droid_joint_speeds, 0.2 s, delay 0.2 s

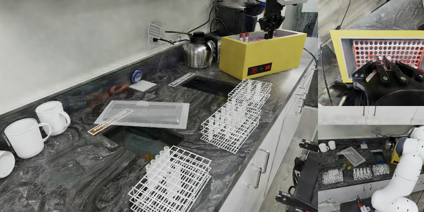R joints -22 29 -21 -89 12 116 -24, 544 -424 158, 0 0 -100, 37 93 0, 20. Camera 105 671 414, 66 -57 -49, -68 -73 -7

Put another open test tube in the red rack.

[0.01, -0.06, -0.02, 0.06, -0.02, -0.12, 0.02, 0.70]
